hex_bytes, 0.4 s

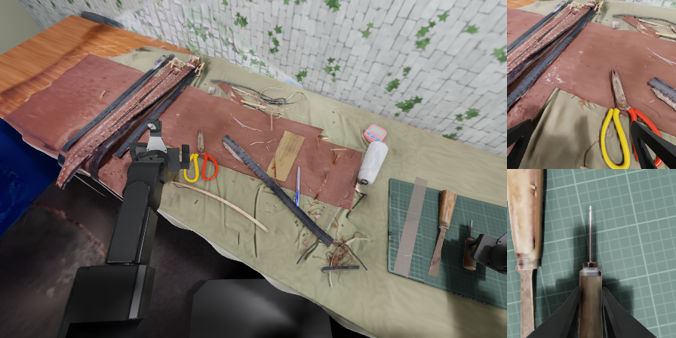R 592 634 119, 20 90 38, 87 1 -49, 23. L -251 530 378, -11 56 82, 99 13 4, 99. Base. Camera 665, 0 86 50, 100 0 0

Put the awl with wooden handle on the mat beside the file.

7DE7FC8578068077FBFFF8008008008008008000198008007FD
